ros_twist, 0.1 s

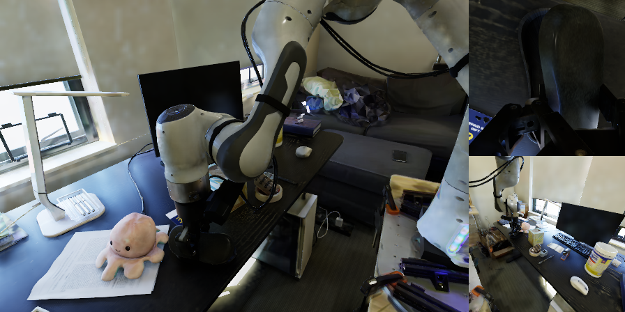R 502 291 51, 0 -3 -100, -23 97 -3, 54. Camera 172 612 519, 50 -74 -44, -84 -54 -5

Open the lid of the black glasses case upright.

twist: {linear: {x: -0.010, y: 0.014, z: 0.019}, angular: {x: -0.59, y: -0.11, z: 0.00}}
gripper: {position: 0.014}
